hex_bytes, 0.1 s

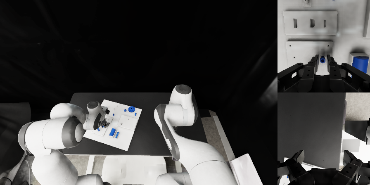R 183 819 403, 0 100 0, 0 0 -100, 85. L -313 1090 510, 0 100 2, 95 1 -31, 18. Camera 1132, -2 79 62, 100 2 0

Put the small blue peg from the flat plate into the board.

8008008008008008000048157FF7B4800800800B70
